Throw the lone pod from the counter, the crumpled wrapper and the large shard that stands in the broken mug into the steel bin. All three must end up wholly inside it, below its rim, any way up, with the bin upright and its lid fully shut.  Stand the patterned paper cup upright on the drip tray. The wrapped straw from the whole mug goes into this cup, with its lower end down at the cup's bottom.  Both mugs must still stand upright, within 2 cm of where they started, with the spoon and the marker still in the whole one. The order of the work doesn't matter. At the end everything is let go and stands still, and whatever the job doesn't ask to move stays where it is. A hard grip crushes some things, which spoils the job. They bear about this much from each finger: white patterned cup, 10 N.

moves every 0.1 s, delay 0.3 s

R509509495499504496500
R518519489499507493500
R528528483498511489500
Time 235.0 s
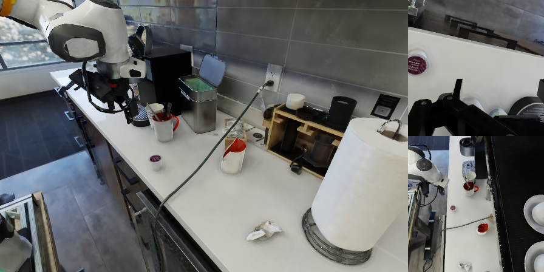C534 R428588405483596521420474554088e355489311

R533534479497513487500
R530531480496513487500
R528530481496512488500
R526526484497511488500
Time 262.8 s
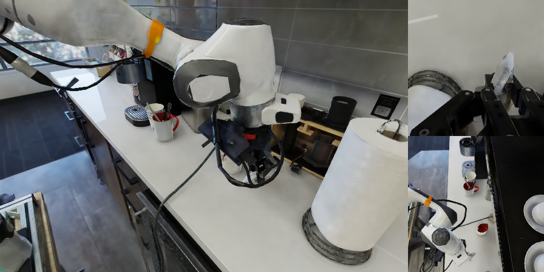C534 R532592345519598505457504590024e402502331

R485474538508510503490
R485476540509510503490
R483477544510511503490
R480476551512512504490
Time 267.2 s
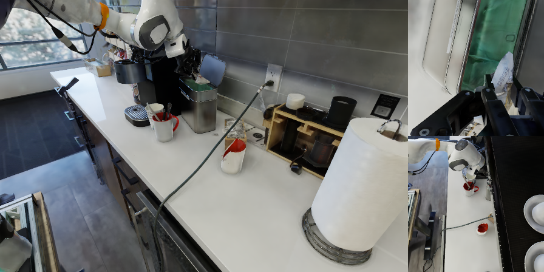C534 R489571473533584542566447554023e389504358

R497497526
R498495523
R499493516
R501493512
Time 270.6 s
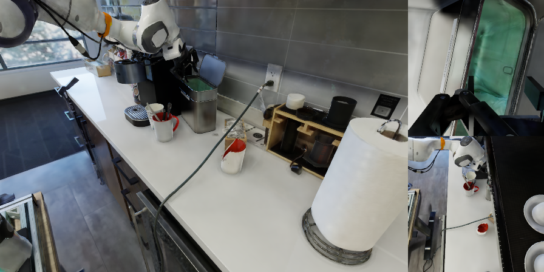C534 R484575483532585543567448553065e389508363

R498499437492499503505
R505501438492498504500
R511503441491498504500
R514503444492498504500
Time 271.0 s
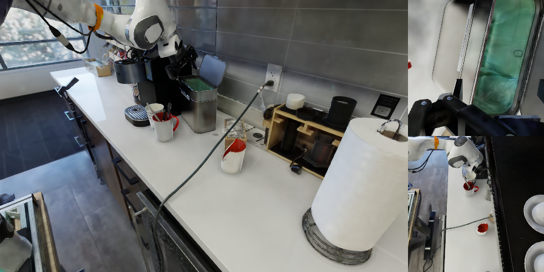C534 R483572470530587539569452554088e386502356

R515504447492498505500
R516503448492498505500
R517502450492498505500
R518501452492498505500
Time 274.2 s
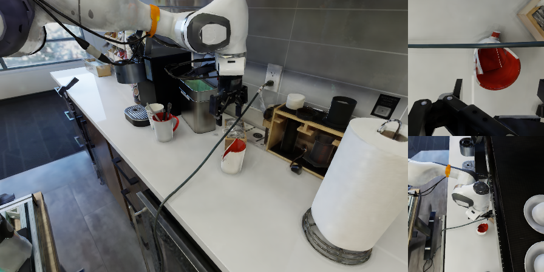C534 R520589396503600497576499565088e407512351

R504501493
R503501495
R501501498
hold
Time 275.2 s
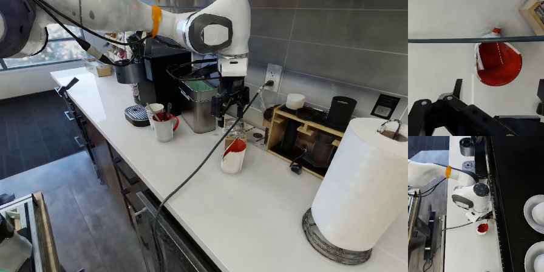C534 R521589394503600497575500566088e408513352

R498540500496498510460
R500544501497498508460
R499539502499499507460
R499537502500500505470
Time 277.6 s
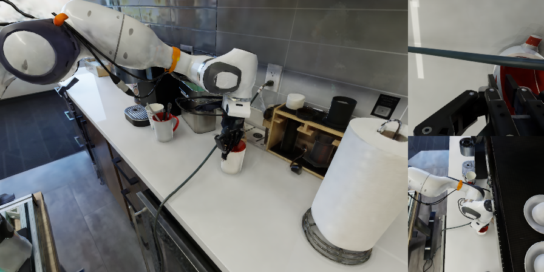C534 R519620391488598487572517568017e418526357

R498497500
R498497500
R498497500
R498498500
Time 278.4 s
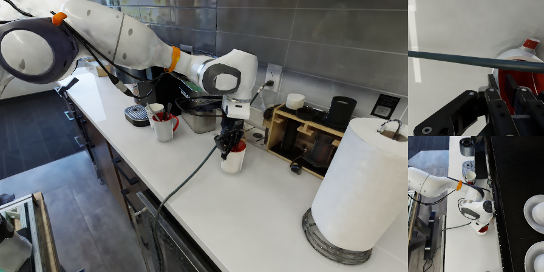C534 R518620391488599490572516567017e417525356

R501500500500499500484
R501500500500500500487
R501500500500500500495
R501500500500500500495
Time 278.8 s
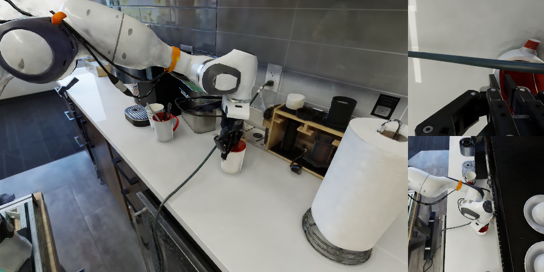C534 R518620391488599490572516568006e417525356

R501500500500500500495
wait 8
R501490500
R500480500
R499466500
R497455499
R496444498
R495437497
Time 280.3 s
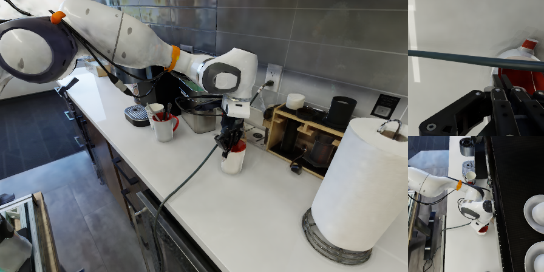C534 R519617392488599490572515568006e417524356

R492430500500499498495
R491425502501498496495
R483432512506495492495
R476440520509493488495
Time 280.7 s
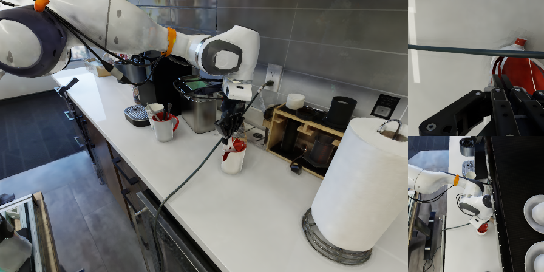C534 R518601393489599492572514568005e414519354

R472457529510492487495
R469471533510493488495
R468480535510493489495
R475490524507495493495
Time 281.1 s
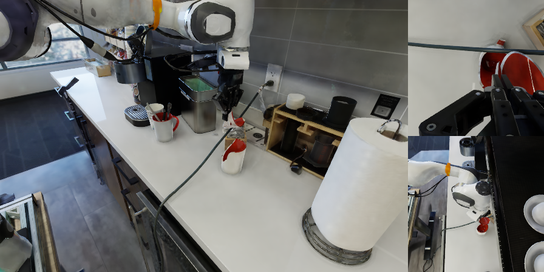C534 R516580399500600502569499573005e407511350

R477493524506495493495
R480492528506496493495
R481491535507495492495
R483492530506496493495
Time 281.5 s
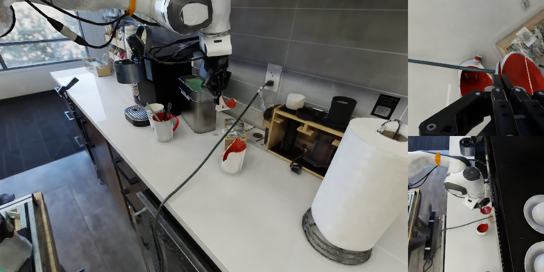C534 R510574410509599512563486576005e397503347

R482491532506497493495
R482490534507497493495
R481488539508497493495
R483490532507498494495
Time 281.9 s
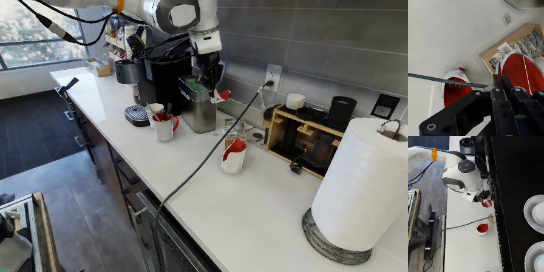C534 R506572420515597519558476578005e393500346

R483491533507499495495
R483491535507499495495
R482490541507499494495
R484492534506499495495
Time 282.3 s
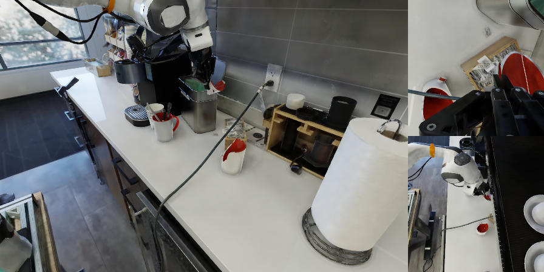C534 R502568432521594526552466579005e390499346

R484495536505500496495
R484497537505500497495
R484497541504501497495
R487499535503501497495
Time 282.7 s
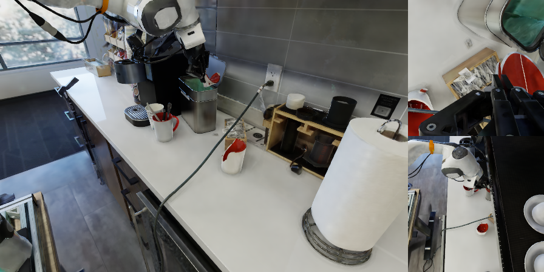C534 R498566443525591533547459578005e388499347

R489502538502502498495
R491505541
R492506546
R497505540500502498495
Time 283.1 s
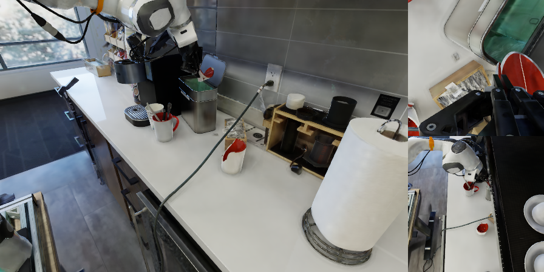C534 R493565453526589537545455577005e387499350

R498508541499502497495
R499511539499502497495
R500512537499503497495
R501510531499503498495
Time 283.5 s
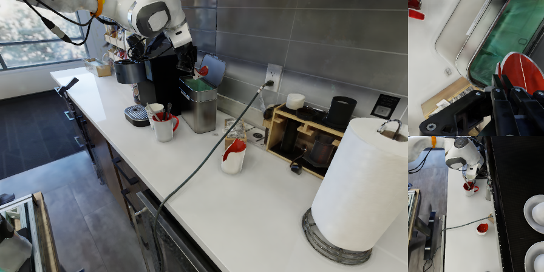C534 R488566464525589539544454577005e388502354

R503512523499503498495
R505514516499503498495
R506515512499503497495
R505512509499503497495
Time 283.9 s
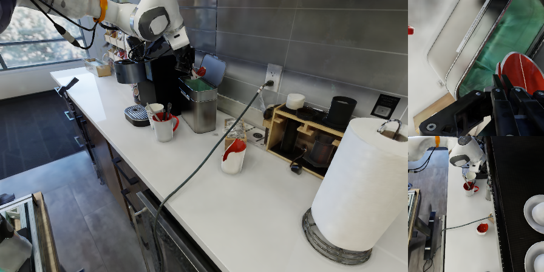C534 R486570473525589539545454577005e389505359

R504511509499502497495
R503510507498502498495
R503510507498502498495
R503510506499502498495
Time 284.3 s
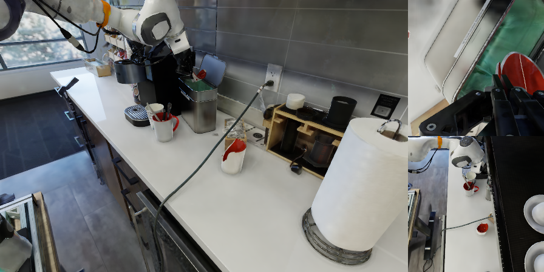C534 R486574474526589539545454576005e390506361

R503510507499502498495
R502508506499502498527
R502507506499502498527
R502504505499502498525
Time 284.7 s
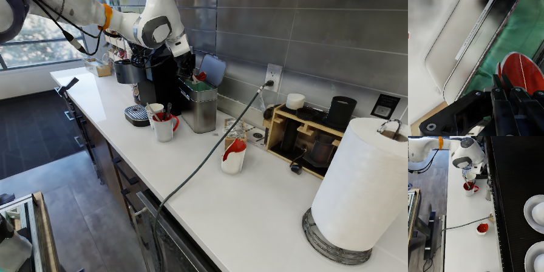C534 R487576475526589538545454577005e390507361

R501504505499502498516
R501503505499502498507
R501504504499502498500
R501503504
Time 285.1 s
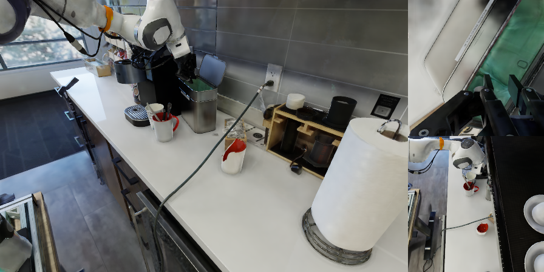C534 R487577475526589538545454577033e390507362

R502503503
R502501501
R503499500
R503498499
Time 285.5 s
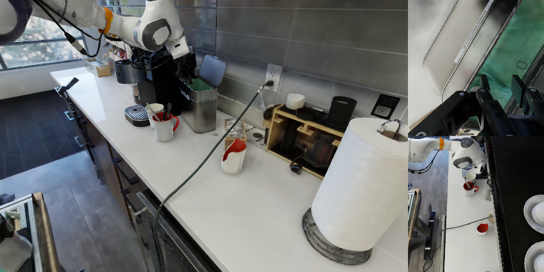C534 R486578476528589537545454576033e390508363

R502498499
hold
hold
hold
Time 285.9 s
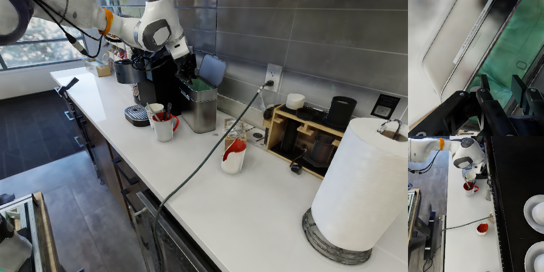C534 R487578476528588537545453576033e390508363

hold
hold
R506494502503505500540
R513487504506509500540
R521478507510515500540
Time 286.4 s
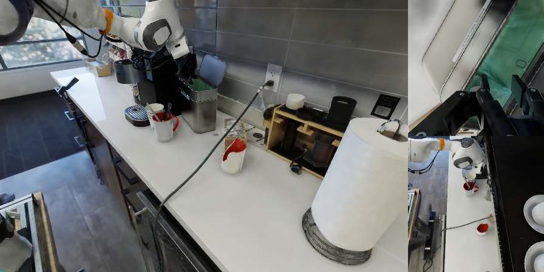C534 R487578476529588537545454576033e391508363

R526473509513518499540
R529470511515520499535
R530470511515521500526
R531471512516521500517
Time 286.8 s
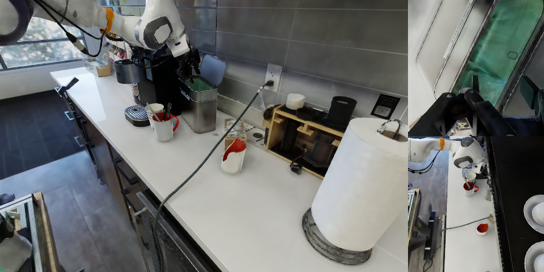C534 R492572477534585540554448567062e391509363

R533471514516521500508
R538480517513517500500
R543488520510513500500
R541495520508509500500
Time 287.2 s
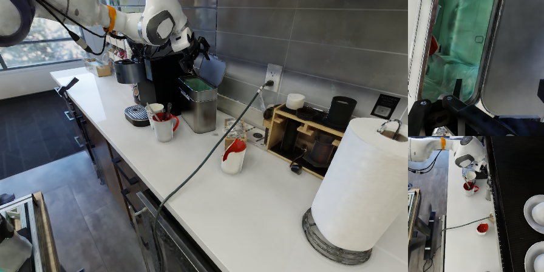C534 R501563479543579544565439545088e392511366

R542507520505506501500
R542516520504503502500
R533522515503502502500
R523526512503501502500
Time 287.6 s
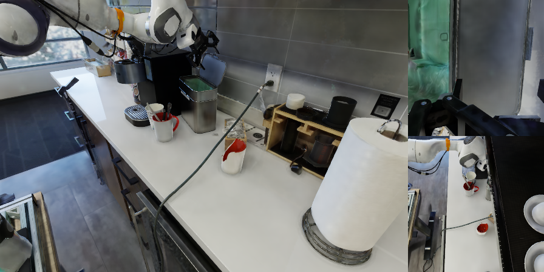C534 R511560484550575544568435533088e396518371

R506522506503500503500
R494515501503500503500
R482503494504500503500
R472498489504500503500
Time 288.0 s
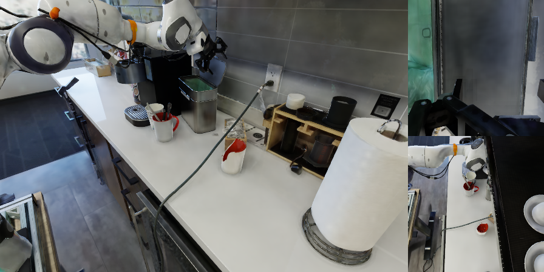C534 R518568487551575542569435533088e401527375

R463495482503500503500
R458494476502500504500
R456498471502500504500
R454503469501500504500
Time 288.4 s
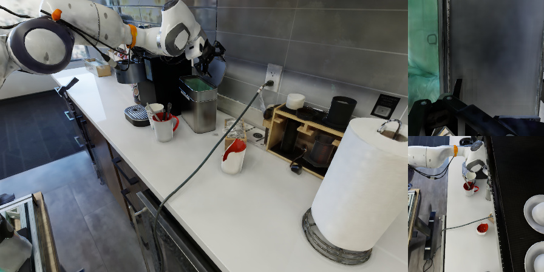C534 R515569488551574544568434532088e399524375

R456514468500501504500
R457524469500501504500
R466524473500501504500
R467521474500500503500
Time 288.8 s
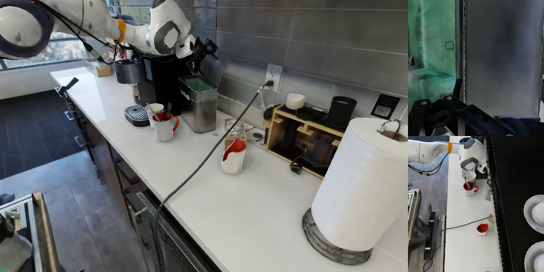C534 R505566485551573546568433531088e392516371

R469513475
R470506476
R475502479
R477500480
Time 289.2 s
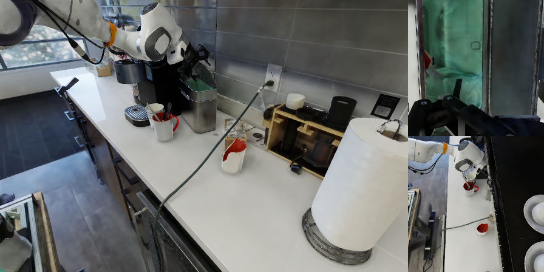C534 R498573481550574545569434532088e387510368

R480498481
R481498482
R482498484
R482499485
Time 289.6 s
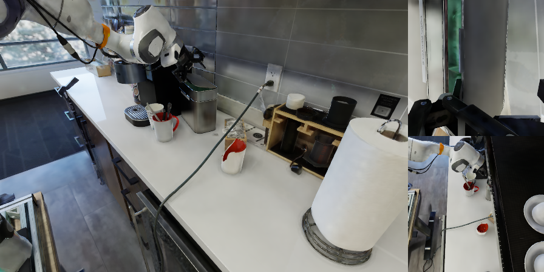C534 R493574478550574545569435532088e384507365

R483499485
R483500485
R485500486
R488500487
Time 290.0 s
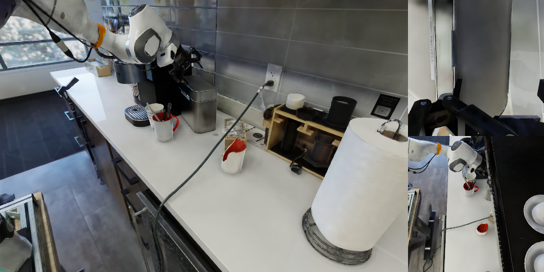C534 R490573477550574545569435532088e382505363

R490500489
R492500490
R493500490
R493500491
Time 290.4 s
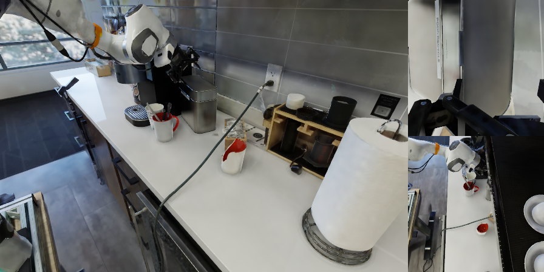C534 R488573476550574545569435532088e381503362

R493500492
R494500494
R496500497
R499500499
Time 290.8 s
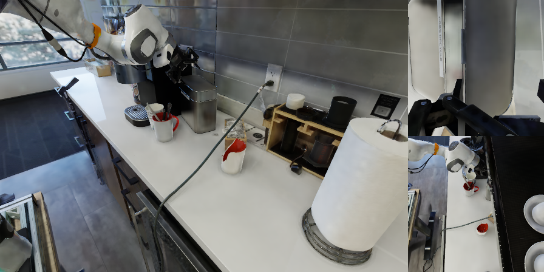C534 R487573474549574545569435531088e381502360

hold
R502500502
R502500502
R502500502
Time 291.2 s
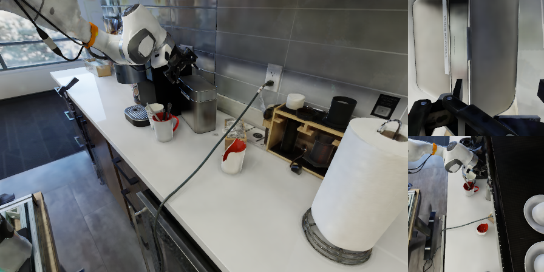C534 R486573473549574546570435531088e380501359

R502500502
R502500502
R502500502
R502500502
R502500502
R502500502
R502500502
R502500502
R502500502
R502501502
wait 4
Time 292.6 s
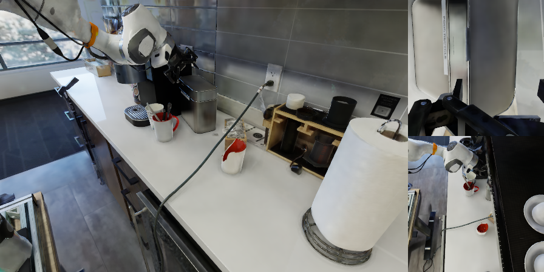C534 R486573473549574546570435531088e380502359

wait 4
R492501499497497498500
R486502498493495496500
R477503496489490493500
R468505493485487491500
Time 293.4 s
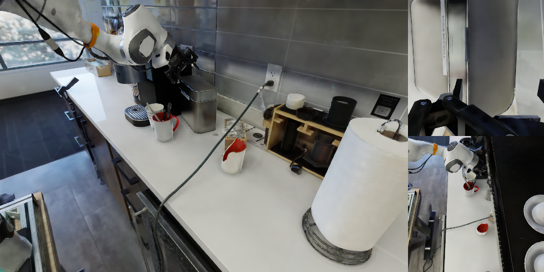C534 R486573474549574546569435531088e380502359

R462506489483486490500
R459506485482485490500
R457505482481485491500
R458505480481485491500
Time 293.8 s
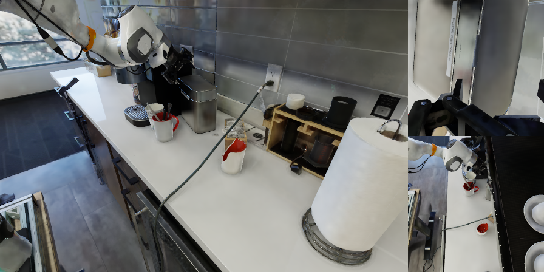C534 R481574476552574543557433547088e378501359

R458505479481485491500
R459505479481485490500
R459506479481485490500
R460506479482485490500
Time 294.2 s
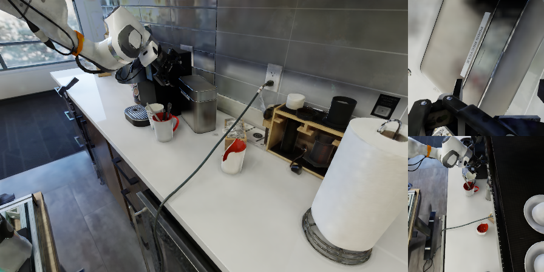C534 R470575475554575538540437567088e375499356

R460506480482485490500
R461506480481484490500
R461505480481484490500
R461505480480483489500
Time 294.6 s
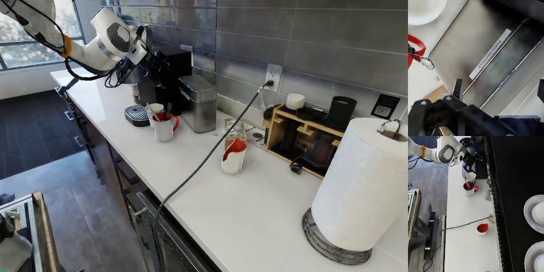C534 R459577474558574534521447582088e372496353

R461505480480483489500
R459506481480482489500
R456509482480482489500
R458510481480483489500
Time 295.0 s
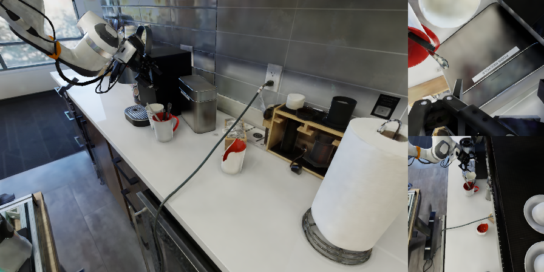C534 R450578472562572530502460592088e369495349

R458516480480483489500
R458520480480483488500
R462528479482485490500
R467533479485488492500
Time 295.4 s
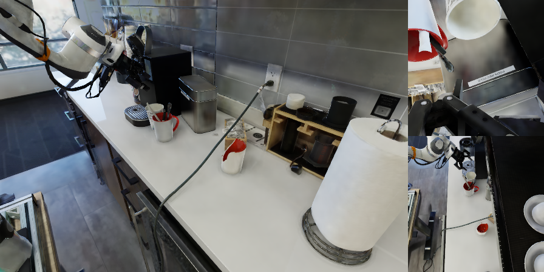C534 R438581471566570528482478596088e367494347

R473533480488490494500
R481527483491493495500
R487524486494496496500
R491522488496498497500
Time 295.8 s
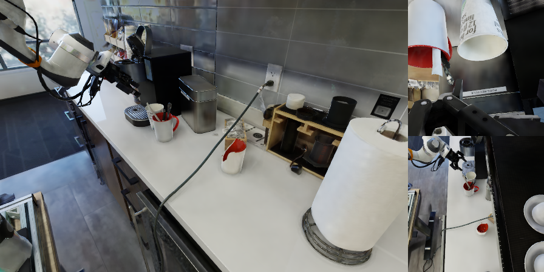C534 R427590468568568527468494594088e366493347

R493520490497500498500
R494518491
R495515493
R495513493
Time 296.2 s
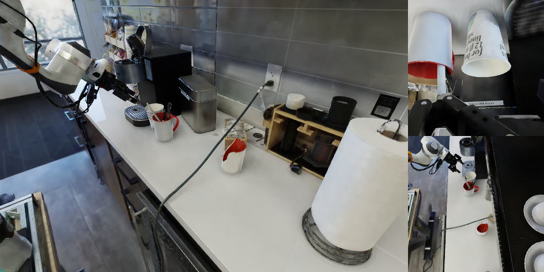C534 R424597466568568527464499593088e365494348

R495513493
R495512493
R495512493
R495510494
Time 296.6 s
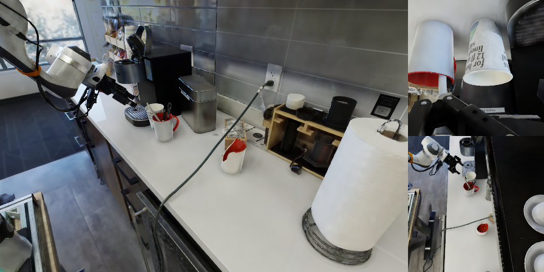C534 R423600465569568526465500594088e364494350

R496507495
R496505495
R496504495
R496503495
